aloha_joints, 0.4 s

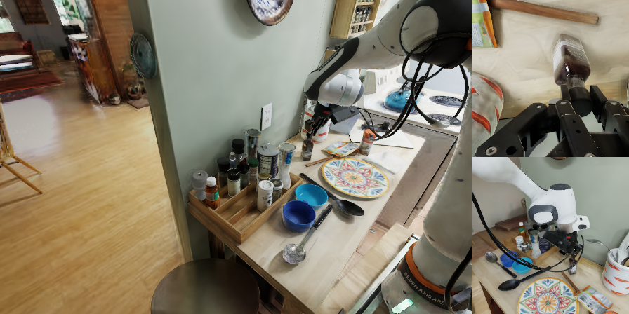R joints -6 14 -20 -123 23 150 -43, 566 -269 142, 26 -2 -97, 4 100 -1, 27. Camera 29 536 644, 67 -48 -57, -59 -81 0
[-0.108, 0.244, -0.354, -2.146, 0.408, 2.612, -0.748, 0.31]

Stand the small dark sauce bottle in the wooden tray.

[-0.095, 0.193, -0.371, -2.145, 0.357, 2.561, -0.706, 0.00]
